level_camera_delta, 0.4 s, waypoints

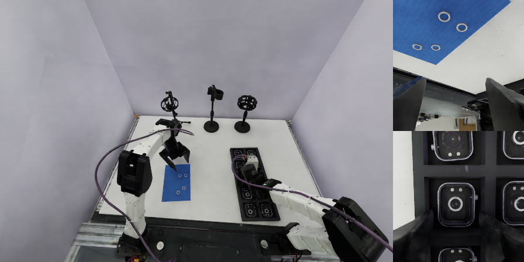R 235 797 358, 2 72 70, 100 -2 -1, 52. L -102 724 409, 10 99 -13, 77 0 64, 70. Camera 832, -2 75 66, 100 3 0

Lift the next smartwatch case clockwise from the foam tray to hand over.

R499486499499500500506 L500500500500500500499
